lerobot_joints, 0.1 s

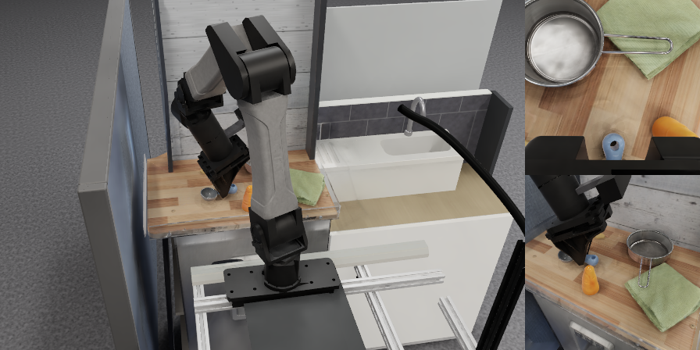R joints 22 103 59 -49 24 94, 279 79 17, 10 -40 -91, -95 -30 2, 15. Camera -660 148 755, 79 -13 -60, -16 -99 1
{"j1.pos": 21.6, "j2.pos": 103.4, "j3.pos": 59.3, "j4.pos": -48.9, "j5.pos": 24.2, "j6.pos": 94.4, "grip.pos": 20}

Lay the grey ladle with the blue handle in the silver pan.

{"j1.pos": 20.4, "j2.pos": 100.5, "j3.pos": 62.4, "j4.pos": -51.1, "j5.pos": 24.9, "j6.pos": 93.0, "grip.pos": 0}
